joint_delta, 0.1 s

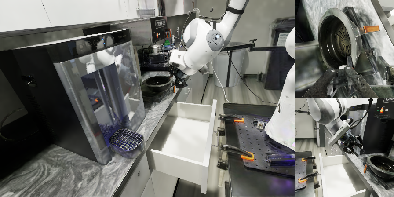R joints -39 -1 20 -151 -137 155 62, 460 -183 324, 57 -51 -64, -50 40 -77, 44. Camera 278 533 626, 38 -80 -46, -92 -36 -14

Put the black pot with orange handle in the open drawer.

R507504498504479483528501
